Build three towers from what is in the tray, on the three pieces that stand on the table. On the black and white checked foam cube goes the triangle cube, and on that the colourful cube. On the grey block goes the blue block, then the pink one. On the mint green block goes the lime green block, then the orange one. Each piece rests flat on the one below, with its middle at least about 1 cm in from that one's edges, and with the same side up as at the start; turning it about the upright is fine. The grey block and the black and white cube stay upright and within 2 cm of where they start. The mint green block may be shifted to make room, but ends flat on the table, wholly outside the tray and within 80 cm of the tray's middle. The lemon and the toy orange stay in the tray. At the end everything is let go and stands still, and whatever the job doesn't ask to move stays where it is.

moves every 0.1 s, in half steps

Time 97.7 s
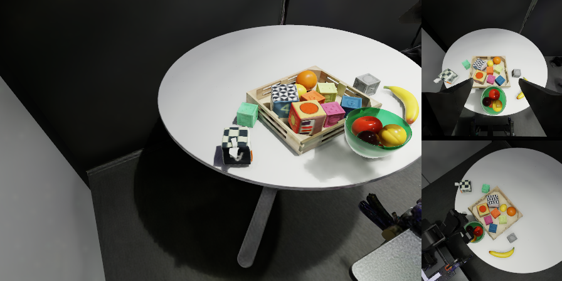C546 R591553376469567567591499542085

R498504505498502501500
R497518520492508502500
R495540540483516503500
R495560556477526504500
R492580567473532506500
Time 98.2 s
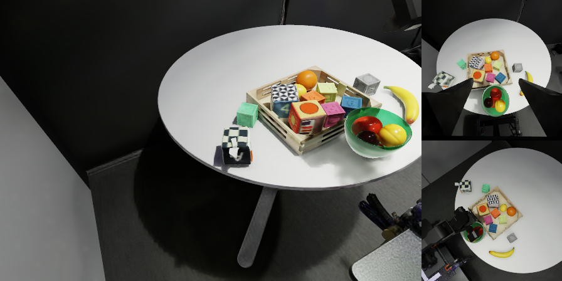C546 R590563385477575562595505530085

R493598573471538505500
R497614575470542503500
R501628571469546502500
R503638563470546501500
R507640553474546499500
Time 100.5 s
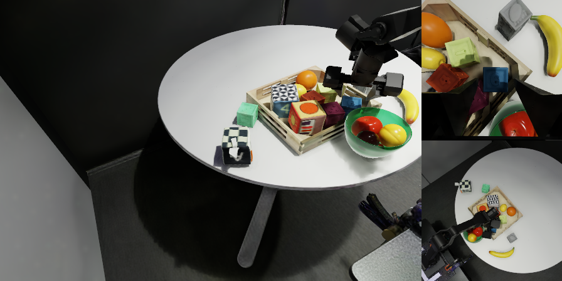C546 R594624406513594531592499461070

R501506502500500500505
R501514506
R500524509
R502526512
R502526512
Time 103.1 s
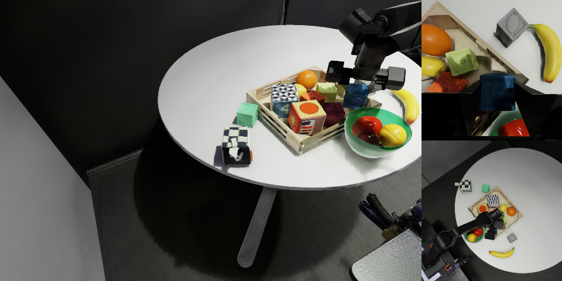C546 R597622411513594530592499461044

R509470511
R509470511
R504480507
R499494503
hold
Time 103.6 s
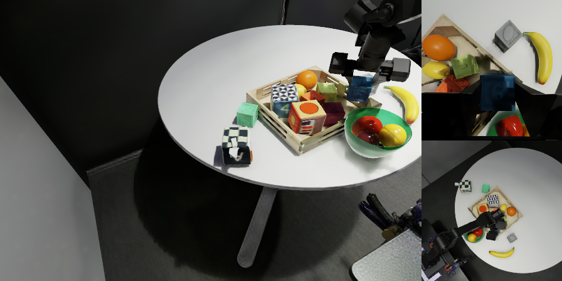C546 R598617412513594530592500461044

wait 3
R505498509500498500500
R518494531500492500500
R532492556500482500500
R550492575499476498500
R561492583499472498500
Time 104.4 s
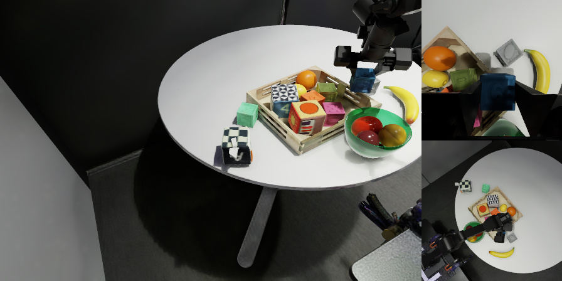C546 R605617424509595531596500473044

R570490580502472499500
R570494566502472499500
R561496551503478498500
R540498530502486499500
R513500511502494499500
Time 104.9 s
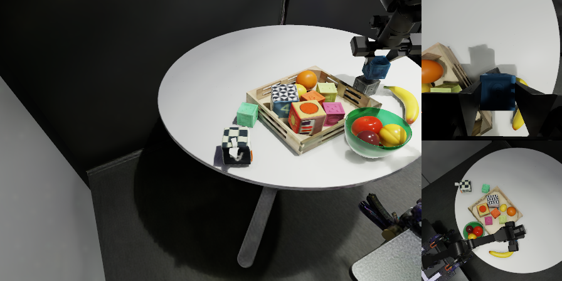C546 R620616437504594533600500490044

hold
hold
hold
hold
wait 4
R500510500
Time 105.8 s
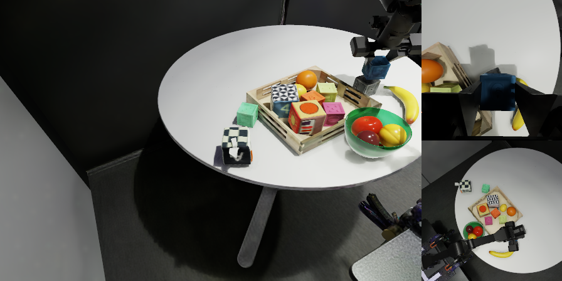C546 R619617437503594534600500491044

R501518502
R499520503
R500520500
R500514500
R500512500
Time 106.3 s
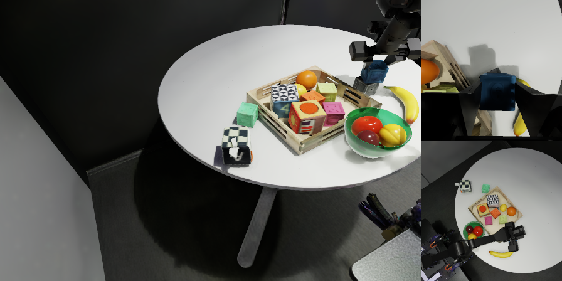C546 R619620437503594534600500491044

R500506500500500500528
R499504498498500501528
R497502499500500500518
hold
hold
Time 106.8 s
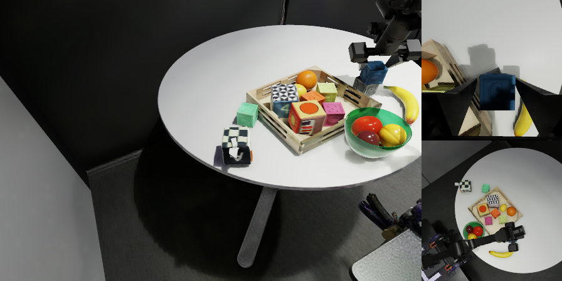C546 R619621437503594534600500491071

hold
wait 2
R498490497
R501478493
R500472488
R499470489
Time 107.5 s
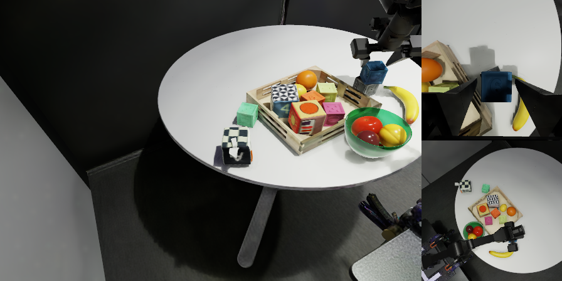C546 R619617436503594534600500491071

R501472490
R501472490
R500472491
R502482495
R502484495500500500515
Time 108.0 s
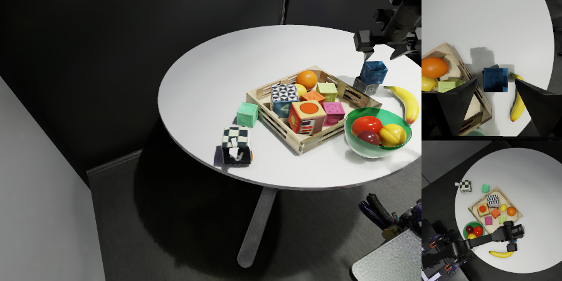C546 R619611434503594534600500491075

R499484494498500501515
R501488497500500500507
R500494500
hold
hold
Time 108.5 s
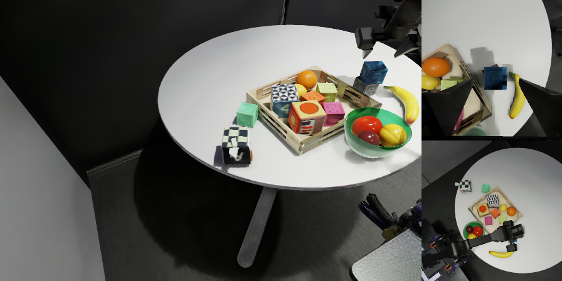C546 R619608434503594534600500491085

hold
R483502498
R435510495501500497500
R372516490502500496500
R319520476507502496500
R288522459511502499500
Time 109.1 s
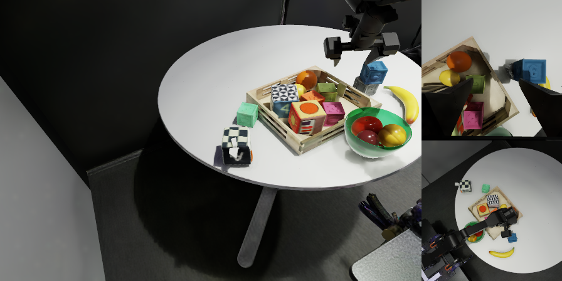C546 R591612430506593537600498491085

R278520437514502501500
R287520421515502503500
R315518412515500503500
R358512424514500504500
R416506449508502502500
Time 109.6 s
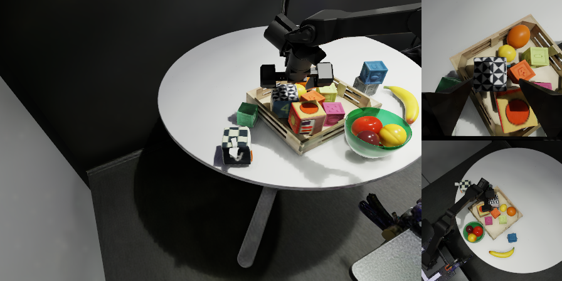C546 R546616411505588548600500491085

R468502479
R497496499
R501498502
hold
hold
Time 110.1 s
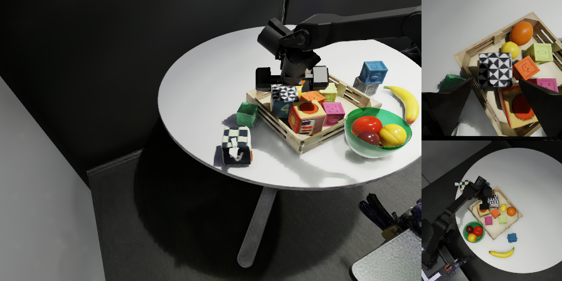C546 R544616410505587549599500489085

hold
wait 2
R501510506
R504520511
R503526514
R502526515
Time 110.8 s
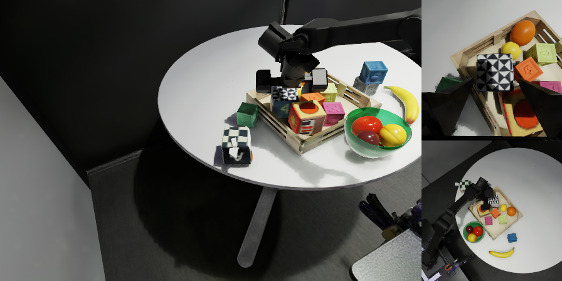C546 R545620412506587549599500489085

R502526515
R502526515
R500526516
R500518512
R501514511
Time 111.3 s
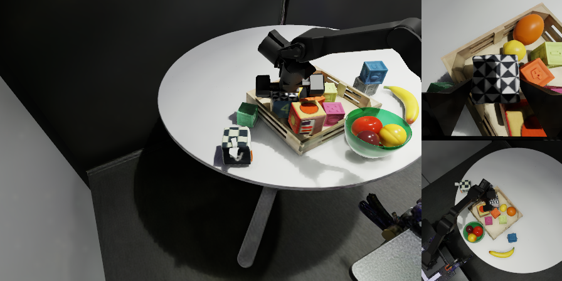C546 R545626415506587549599500489085

R500516509
R499512507
R500510504
R499504503500500500476
R498500501500500500476
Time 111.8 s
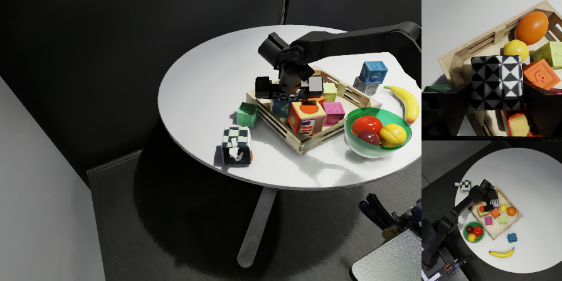C546 R545628416506587549599500489070

R497500499500498500488
R500500500500498500495
R500502500500500500495
R500502500500500500495
R499488498501498502505
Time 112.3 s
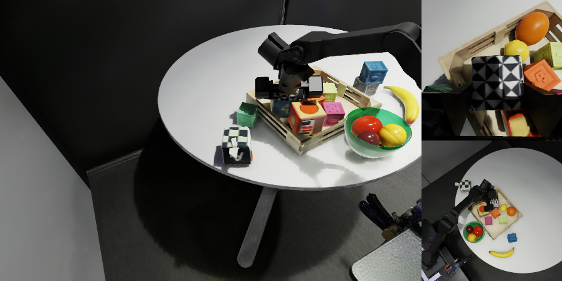C546 R545628416505587549599500490067

R502478499500496500500
R499470498500494500500
R500470500
R500470500500490500500
R501472502500484500500
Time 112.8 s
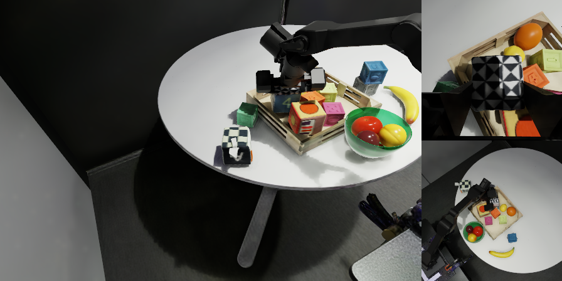C546 R545621416502587549600500496067

R500470500502482499500
R500472500502484499500
R500474500502480499500
R498472501502476499500
R502474499500474500500
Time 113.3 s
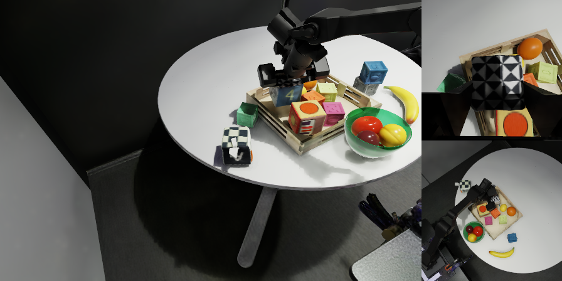C546 R545615416494587549599499514067

R502470499500474500500
R497470499502468499500
R498470501502464499500
R500472500502462499500
R502470499502462499500
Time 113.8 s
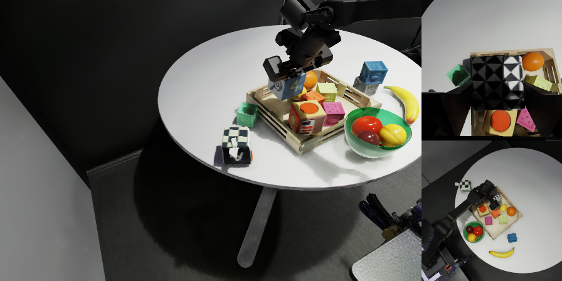C546 R545608416480587544591500541067

R500482500502478499500
R501492502500494500500
hold
hold
hold
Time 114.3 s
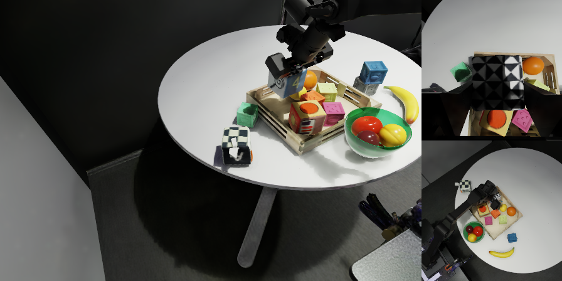C546 R545606416477587543588500547067

hold
R471500477502490499500
R401498418502468499500
R330496346500444500500
R306492295500430500500
R334494293500434500500
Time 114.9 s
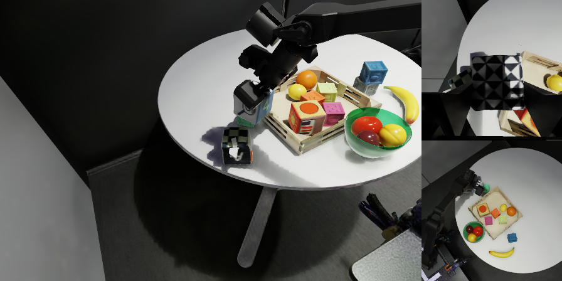C546 R513605384462587531564500577067

R398496353500456500500
R461498439500482500500
R495500491
R503498505
hold
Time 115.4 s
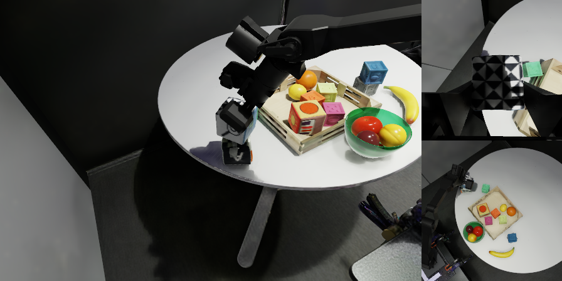C546 R505605372458587526553500585067

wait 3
R500508500
R501520502
R500520500
R498518501
R497512499
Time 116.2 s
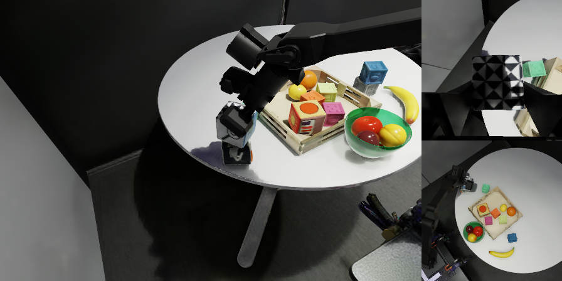C546 R505608371458587526553500585067

R498512501
R500506500500500500519
R500502500500500500519
R500502500500500500512
hold
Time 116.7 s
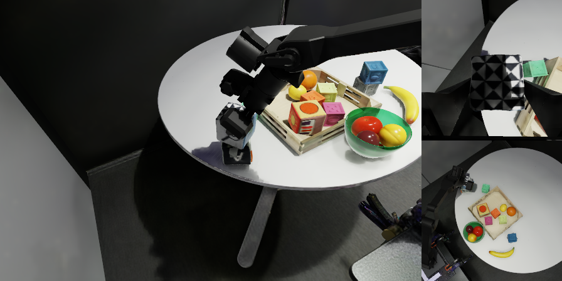C546 R505609372458587526553500585086

hold
hold
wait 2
R509494495
R517486490
R520482486
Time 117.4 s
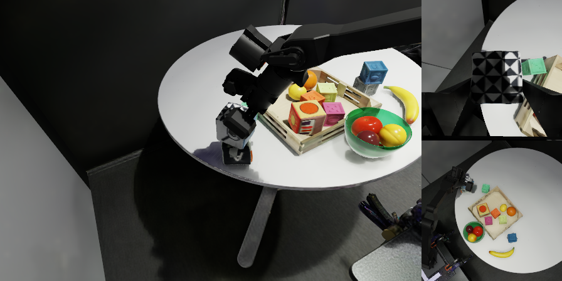C546 R507608370458587526553500585086

R520480486
R520482486
R516484488
R517486490
R518482487
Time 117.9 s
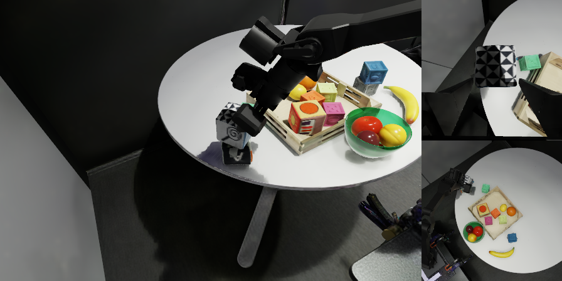C546 R511603367458587526553500585086

R520480486
R520480486
R520482486
R517486490
R513486490
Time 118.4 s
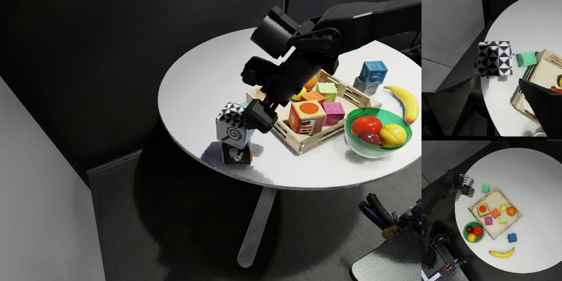C546 R516599365458587526553500585086

R513488490
R509494492
R503498498
hold
R497496499
hold
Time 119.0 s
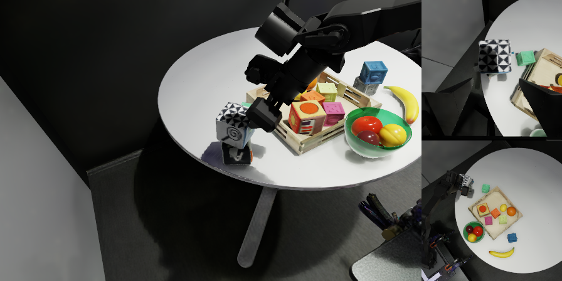C546 R517598364458587526553500585086

hold
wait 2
R509504511500508500500
R535520538497526499500
R570544571496548498500
R603558593496566498500
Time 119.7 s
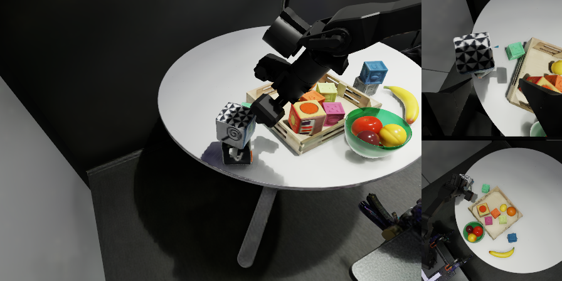C546 R527603373466588533570500571086

R625564595497576499500
R634564587498578501500
R631556573501572502500
R610544552504558502500
R570526530503536501500
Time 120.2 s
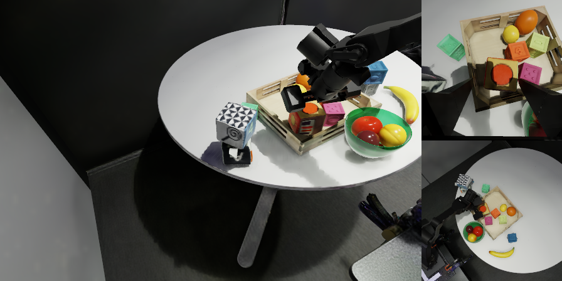C546 R557616391490587548598500520086

R528510509500516500500
R505500502
hold
hold
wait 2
R498508505501502502500
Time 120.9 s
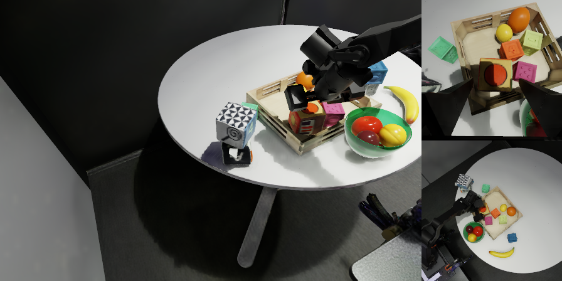C546 R558617392492587548599500516086

R499520510501506502500
R498528513
R500526516
R495524516
R497524515
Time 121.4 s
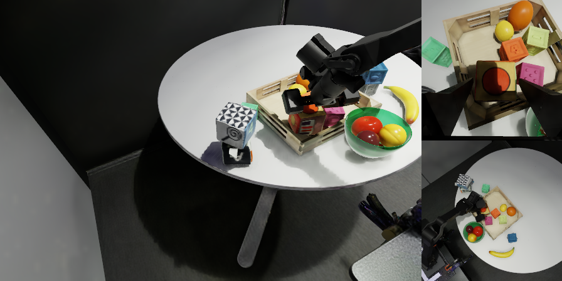C546 R558623395493587549599500513086

R499518510
R498514508
R498514508
R499514507
R498510505
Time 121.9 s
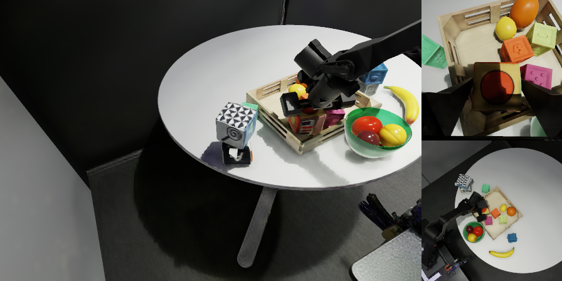C546 R558627397493587549599500513086

R499504503500500500476
R499500503500500500476
R500502500499500498488
R500502500500500500495
R500500500500500500495
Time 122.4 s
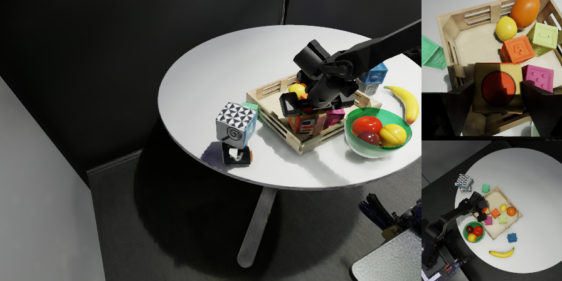C546 R558627398493587549599500513067

R501502497500500500495
R499488498500500500505
R502476499
R498468501
R498472501
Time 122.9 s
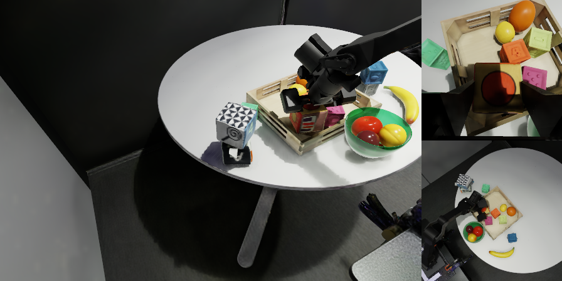C546 R558623397493587548599500513067

R497474499
R496472498
R494470497
R495472498
R494474497
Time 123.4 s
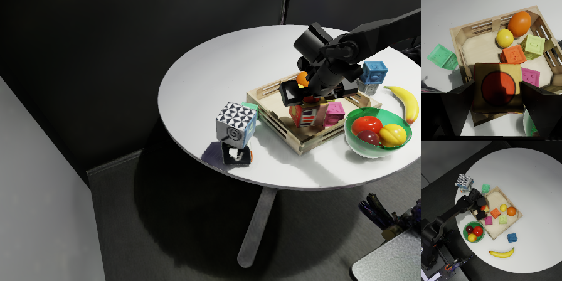C546 R556617397493587548599500514067

R491472496
R488470495
R487470494
R494480497
R497494499
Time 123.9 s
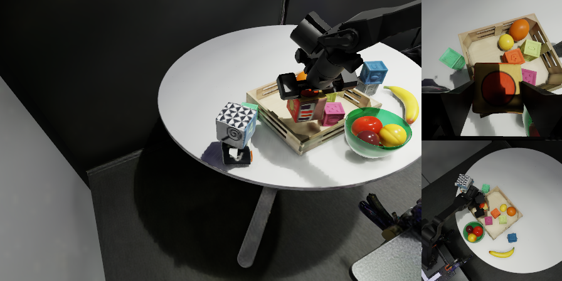C546 R554611396493587549599500514067

hold
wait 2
R487488498500494500500
R456458491500480500500
R419414479504464502500
R397386460506450503500
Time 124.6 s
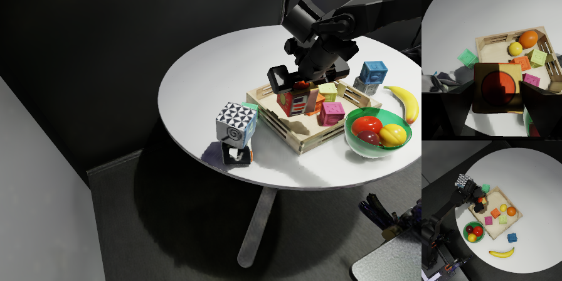C546 R543600393485587547595501530067

R400380446506448503500
R421392446506456503500
R451428461504470502500
R479472484503488501500
R498494497
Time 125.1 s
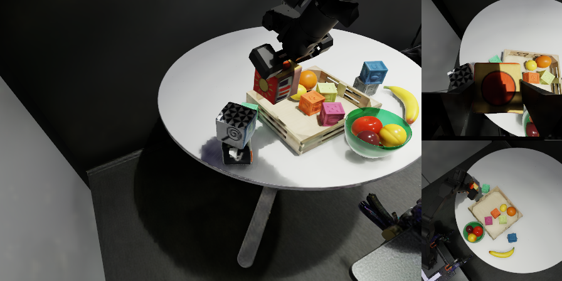C546 R529582384470585544584501555067

hold
hold
hold
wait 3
R484498495500492500500
R446496482501474502500
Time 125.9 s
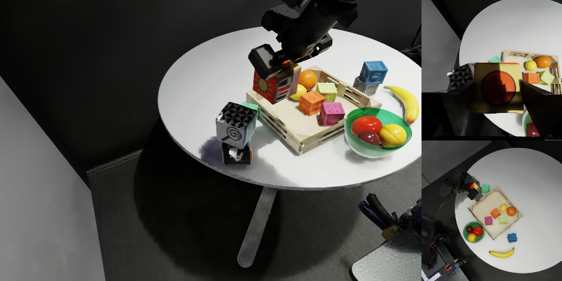C546 R527582384469584544582501557067

R402492461504454502500
R383496447505442502500
R392496444506444503500
R428500458505460502500
R470498483503484501500
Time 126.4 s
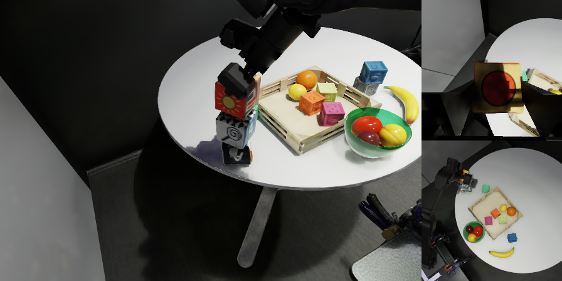C546 R504582372452583530553500585067

R495498498
hold
hold
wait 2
R499512503
R497520502
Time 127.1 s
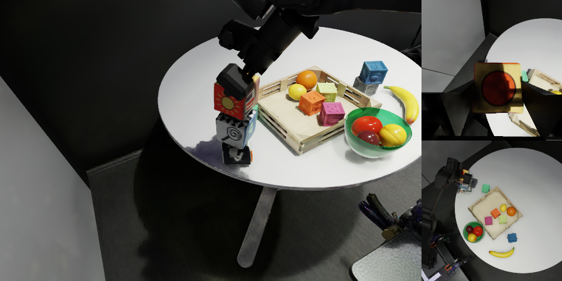C546 R503583372452583530553500585067

R497524502
R498516501
R499514498
R499504498
R500500500501498502520
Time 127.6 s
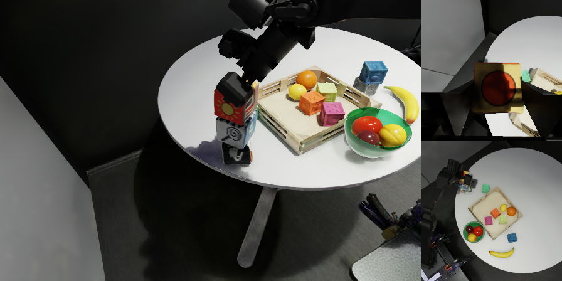C546 R503587372452583530553500585070

R500500500501500502520
R497500499500500500512
hold
hold
hold
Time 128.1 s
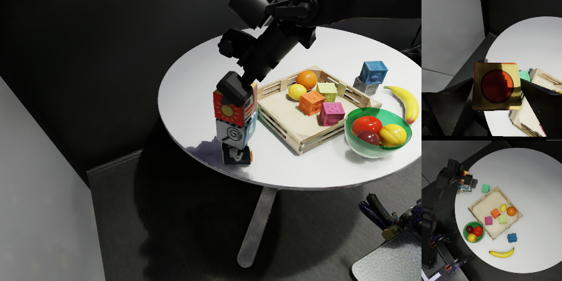C546 R503587373452583530553500585086

hold
hold
R510492497
R516486488
R522484485
R522482485
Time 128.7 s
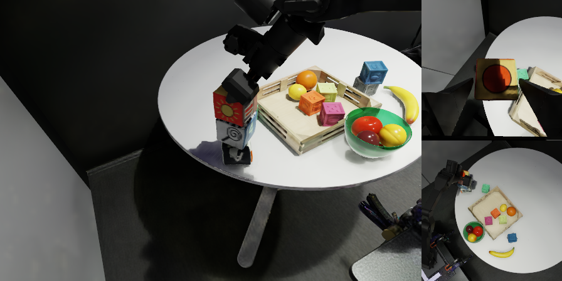C546 R506584371452583530553500585086

R520484486
R521484488
R518486487
R518484487
R518484487
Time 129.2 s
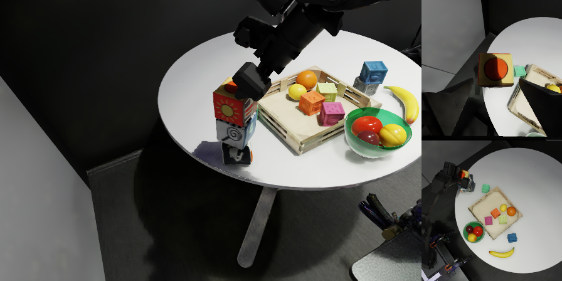C546 R511580368452582530553500585086

R521482488
R521484488
R522484485
R522482485
R519484489
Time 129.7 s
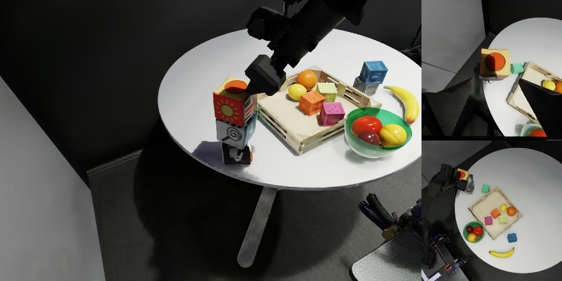C546 R516575364452582530553500585086

R515488489500500500486
R513490490500500500486
R509494495
R503498498500500500506
hold
